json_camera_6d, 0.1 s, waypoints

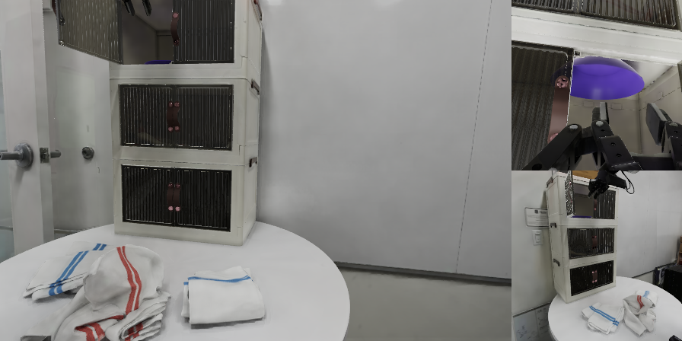R -324 -449 701, 1 53 85, -100 0 2, 41. Camera 347, 3 -99 -12
{"arm": {"position": [-0.324, -0.449, 0.701], "rotation": [-0.013, 0.848, -0.530, -1.000, -0.004, 0.020], "gripper": 0.041}}

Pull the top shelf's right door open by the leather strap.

{"arm": {"position": [-0.288, -0.436, 0.708], "rotation": [-0.075, 0.842, -0.534, -0.997, -0.045, 0.069], "gripper": 0.050}}
